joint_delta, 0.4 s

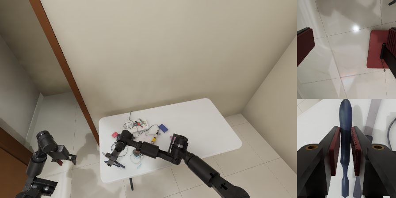R joints -16 100 43 -49 53 74 1, 397 200 61, 11 34 -93, 93 -36 -2, 14. L joints 52 71 -95 -113 -48 141 -50, 369 465 143, -2 0 -100, 2 -100 0, 84. Camera -57 -56 1200, 70 -4 -72, -4 -100 1

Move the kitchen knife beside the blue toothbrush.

R509531496514482500517496 L500500500500500500500501
